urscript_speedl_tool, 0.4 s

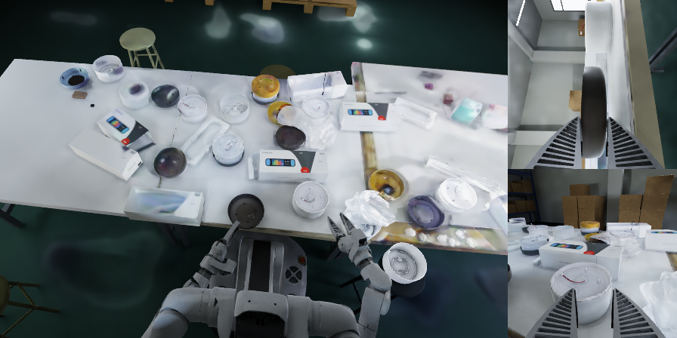R 386 1246 527, -26 34 90, 96 1 28, 51. L -50 1353 527, 50 0 87, 0 100 0, 36. Camera 1411, 2 85 53, 100 -2 0

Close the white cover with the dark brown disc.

speedl(in_tool([0.000, -0.001, 0.000, 0.00, 0.00, 0.00]), a=5) # right
rq_move(145) # right
speedl(in_tool([0.000, -0.089, -0.001, 0.00, 0.00, 0.00]), a=5) # left
rq_move(198) # left
